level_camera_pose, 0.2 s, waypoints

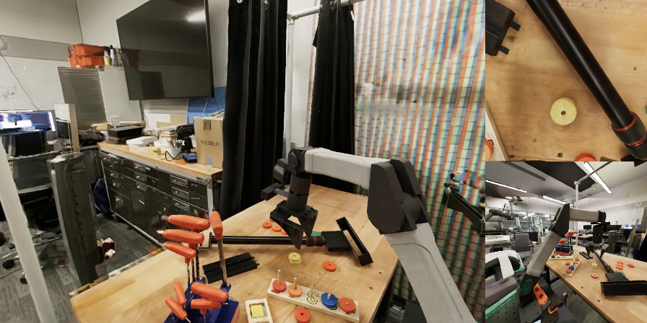R 173 403 618, -12 99 7, 60 2 80, 74. Camera 492, -1 25 97, 100 2 0
R543601405488599507560502580074

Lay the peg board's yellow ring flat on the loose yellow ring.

done
